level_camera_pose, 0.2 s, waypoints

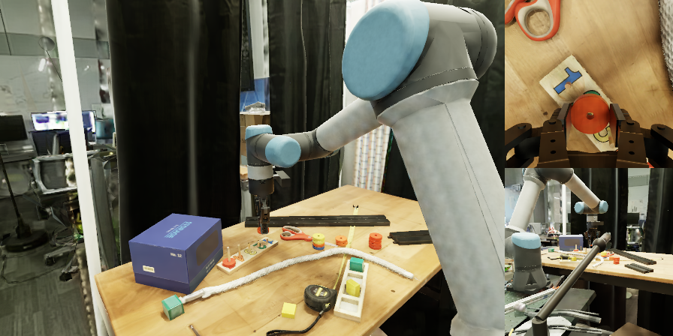R 15 381 806, 1 100 -1, 13 -1 -99, 33. Camera 466, -1 24 97, 100 5 0
R504595452501600499513499401033

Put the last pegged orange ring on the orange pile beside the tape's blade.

R526593454500600500513500401015
